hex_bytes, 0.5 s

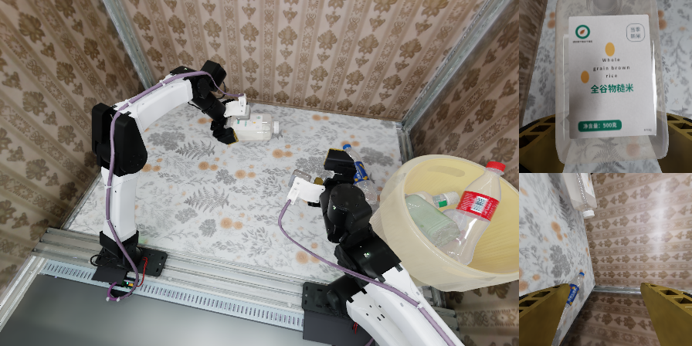R 165 494 331, 1 20 98, 15 -97 20, 93. L -76 603 561, 54 84 3, -7 8 -99, 84. Camera 751, 0 84 54, 100 0 0

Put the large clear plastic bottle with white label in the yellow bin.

99468B92D69E99762400EAB59CA7E07BB86E96B8AE
